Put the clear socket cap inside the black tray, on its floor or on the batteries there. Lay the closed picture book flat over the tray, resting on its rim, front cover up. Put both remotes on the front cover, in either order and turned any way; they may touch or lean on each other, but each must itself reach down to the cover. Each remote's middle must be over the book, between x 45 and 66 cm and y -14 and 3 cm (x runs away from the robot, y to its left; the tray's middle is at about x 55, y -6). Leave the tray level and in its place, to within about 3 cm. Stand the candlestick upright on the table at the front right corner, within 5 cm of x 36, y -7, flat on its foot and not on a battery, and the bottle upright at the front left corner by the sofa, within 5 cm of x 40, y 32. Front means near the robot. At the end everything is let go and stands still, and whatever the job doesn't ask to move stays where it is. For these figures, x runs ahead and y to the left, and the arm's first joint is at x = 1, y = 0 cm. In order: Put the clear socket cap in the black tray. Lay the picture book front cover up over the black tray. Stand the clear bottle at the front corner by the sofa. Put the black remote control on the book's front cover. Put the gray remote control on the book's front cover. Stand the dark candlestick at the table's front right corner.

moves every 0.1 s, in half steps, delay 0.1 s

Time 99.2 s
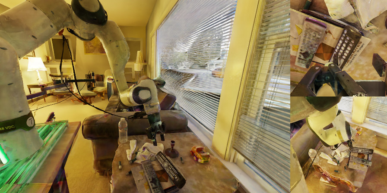C516 R525603388521594473569505572062e440454388

R572504573514452522500
R572510570514452522500
R572518570513454524500
R569528567511456522500
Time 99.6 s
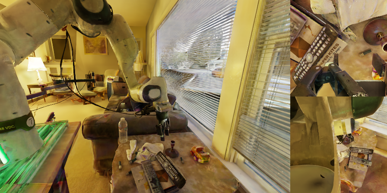C516 R534601398514598486549505587061e450455377

R564536561510462518500
R557542553509468516500
R540540540506480510500
R535536533505484509495
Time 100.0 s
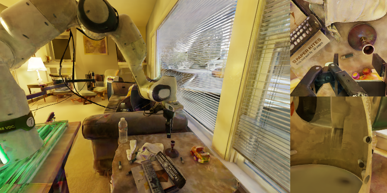C516 R542602405507600494530503595061e457461370

R529532530505486509495
R525528529505488509500
R525526526504490507500
R523526523504492507500
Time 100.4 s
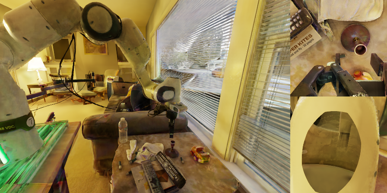C516 R545604409504600497522502598056e460466369

R521526521504492507500
R520526523504492507500
R520526520502494506500
R516524515502496506500
